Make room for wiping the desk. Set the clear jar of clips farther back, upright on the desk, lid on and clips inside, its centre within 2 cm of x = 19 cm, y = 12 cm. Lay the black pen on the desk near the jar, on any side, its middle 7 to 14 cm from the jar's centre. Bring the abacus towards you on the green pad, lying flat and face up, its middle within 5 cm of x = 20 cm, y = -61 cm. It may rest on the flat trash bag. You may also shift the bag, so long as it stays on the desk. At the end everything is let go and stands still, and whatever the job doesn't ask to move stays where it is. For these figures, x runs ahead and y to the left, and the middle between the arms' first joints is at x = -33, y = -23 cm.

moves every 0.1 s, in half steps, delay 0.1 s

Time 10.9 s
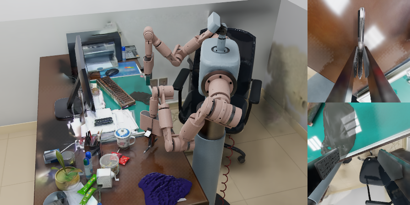C535 R497798745500600500516500599082e543764759 L502816602494599490415500552010e526779559

L500502498
L500500500
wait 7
L487508478500496498490e493502481
L451520422497486496490e479506436
L412526361497474496490e464502388
L390516326498466500490e460494362
L392498325501466506490e465486368
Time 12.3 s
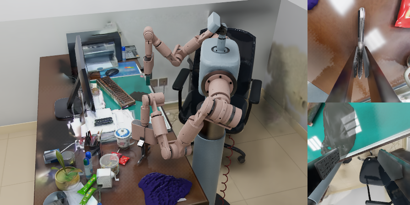C535 R497798745500600500516500599082e543764759 L487821579498599488408502539010e522779546

L426490377501476506490e479484408
L468494444498490502490e490492461
L492498487
hold
hold
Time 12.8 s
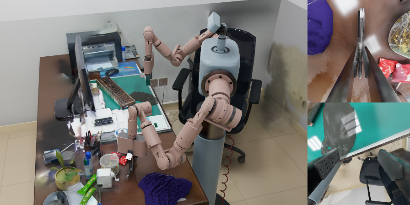C535 R497798745500600500516500599082e543764759 L477819563496599488404500529010e518777530

hold
L500508500
L500516500
L500518500
L502520500
L502512500500500500518
L500504498500500500518
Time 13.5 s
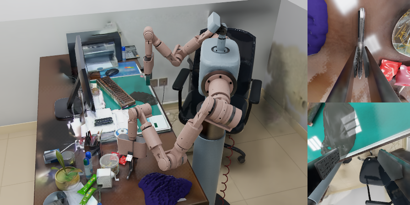C535 R497798745500600500516500599082e543764759 L477823564496599489404500529018e519778530

L500500500500500500509
hold
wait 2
L500470500
L500440500
L496426503
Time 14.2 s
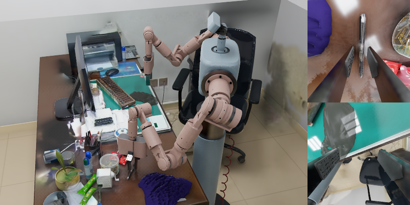C535 R497798745500600500516500599082e543764759 L477817563497599488404500529027e518777531

L496428503
L498456502
L498488502
hold
hold
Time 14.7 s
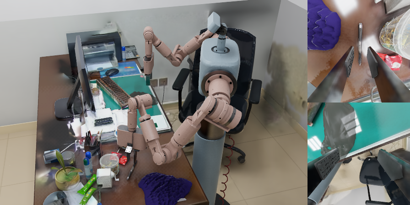C535 R497798745500600500516500599082e543764759 L477808563496599488404499530027e513773534

R494500499498498500500e498498500
R473500498497494505500e493496497
R445502496493490509500e487490494
R418500491488486514500e480484491
R398500490486482518500e474480488
R380500493487480522500e469476484
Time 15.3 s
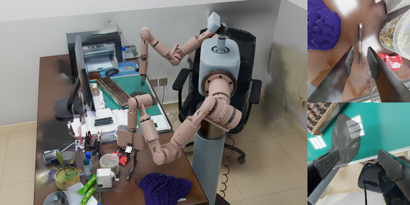C535 R481799743492599492503508600082e540761757 L477808563496599488404499530027e514773534

R372498494487478524500e467470482
R368498494488476526500e465466483
R364498495490476528500e465464481
R368500496494478529500e465462481
R376502497498478529500e467462480
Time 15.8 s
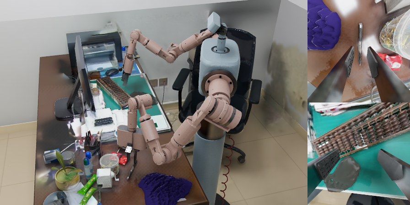C535 R447799743471593479477514596082e531754753 L477808563496599488404499530027e514773534

R389504498500478526500e469462480
R400504496501482524500e471462482
R417506496503484522500e475466483
R430506494505486520500e480470485
R447506493506488515500e484474488
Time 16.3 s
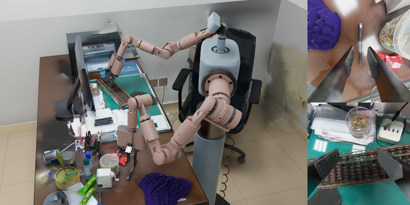C535 R422801742456586475458504590082e525746749 L477808563496599488404499530027e514773534

R463506495505490509500e487478492
R479502497503496506500e491486493
R492498497e497496496
R496498499
hold
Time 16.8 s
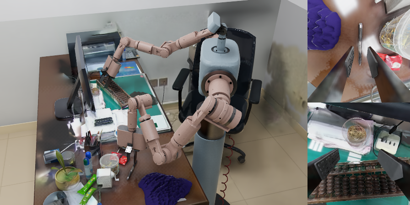C535 R417802742453585475454500589082e523742747 L477808563496599488404499530027e514773534

hold
hold
R496510499
R493520497
R491524495
R491524495
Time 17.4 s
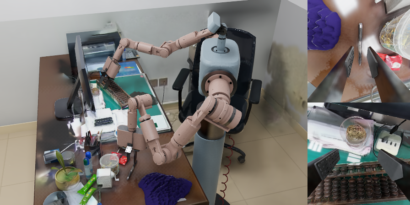C535 R416806741453585476454499589082e523742747 L477808563496599488404499530027e514773534

R491524495
R493524497
R498524498
R500526498
R507522503
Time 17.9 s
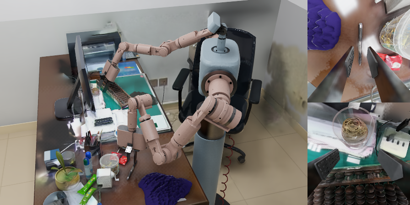C535 R414812741452585476454499589082e522741746 L477808563496599488404499530027e514773534

R511518507
R520514509500506498500
R524506511500510498500
R528506510500510500500
R529506508500510500500
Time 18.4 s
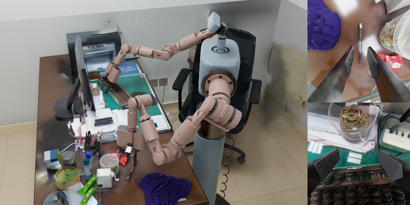C535 R418813742451584477459501591082e526749746 L477808563496599488404499530027e514773534

R531508508500510500500
R529506508500510500500
R529508506500510498500
R529506506502510498500
R529504506502510500500
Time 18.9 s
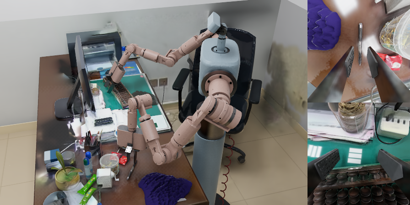C535 R425813744449584482468501595082e534760746 L477808563496599488404499530027e514773534

R529504506500510500500
R531506504500510498500
R527502504500510500500
R529504504500510500500
R531506504500510498500
